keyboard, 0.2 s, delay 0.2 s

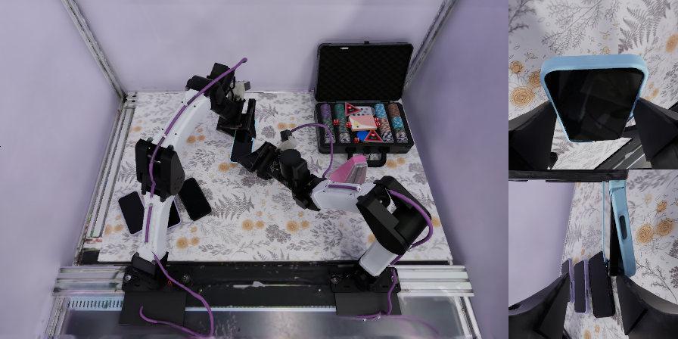R -34 809 496, -66 25 71, 52 83 19, 47. L -43 805 602, 51 84 18, 83 -44 -34, 75. Camera 965, -1 87 50, 100 1 0

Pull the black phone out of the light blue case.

R> r1 L> a1 x41
